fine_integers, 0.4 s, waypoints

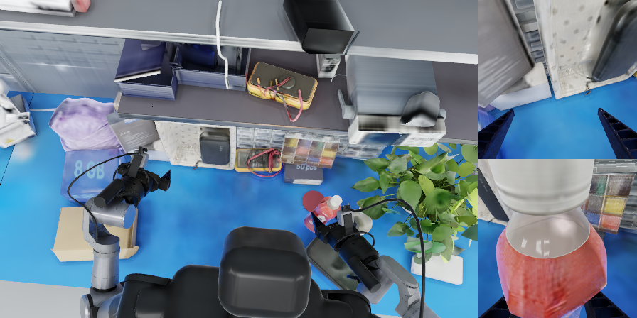R 339 -230 165, 78 46 -43, 44 -89 -15, 60. L 437 324 192, 79 -19 -59, -27 -96 -4, 103. Camera -11 15 1320, 40 3 -91, 8 -100 1
33855,-23000,16465,-23404,-4288,-14164,6049,43715,32438,19220,26967,-3964,13832,10340

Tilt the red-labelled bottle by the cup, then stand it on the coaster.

34132,-23927,16563,-23349,-3929,-14152,2082,43715,32439,19220,26967,-3964,13832,10340
